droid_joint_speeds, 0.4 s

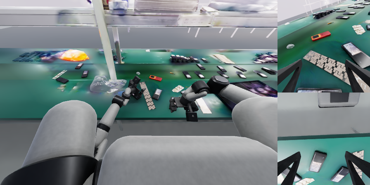R joints -3 74 -6 -141 -24 -51 -91, 349 -187 110, -1 1 -100, 3 100 1, 89. L joints 7 22 -15 -115 -1 15 -26, 589 41 98, 73 -64 -24, -68 -71 -19, 89. Torso joints 600. Base. Camera 65 59 566, 69 0 -72, 0 -100 1

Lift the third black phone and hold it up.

[0.00, 0.00, 0.00, 0.00, 0.00, 0.00, 0.00, 0.00, 0.00, 0.00, 0.00, 0.00, 0.00, 0.00, 0.00, 0.01, 0.000, 0.046, -0.014, 0.002]
